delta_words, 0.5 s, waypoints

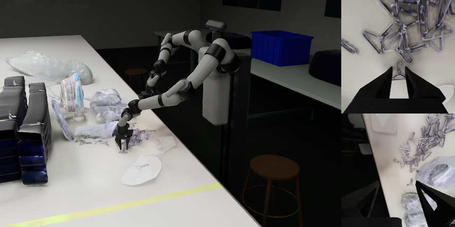R -115 678 1970, 0 100 1, -95 0 -31, 89. L -247 816 1708, 1 100 0, 100 -1 -3, 30. Camera 830, 0 34 94, 100 0 0

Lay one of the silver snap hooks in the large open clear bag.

L left 1 down 8 tipaway 0 close 1
